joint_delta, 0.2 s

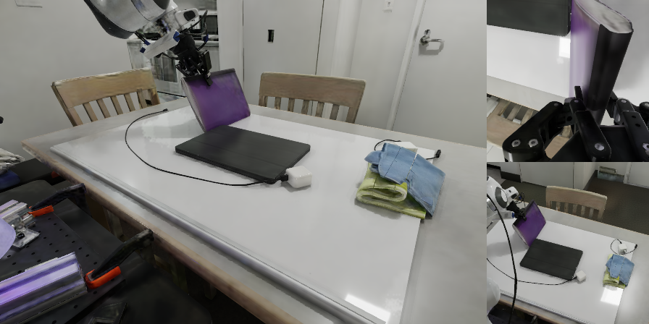R joints 50 35 -32 -109 -14 153 28, 666 187 147, 36 -28 -89, -6 94 -32, 31. Camera 43 -451 312, 70 55 -46, 61 -79 -1

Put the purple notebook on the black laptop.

R555532465538470443538469
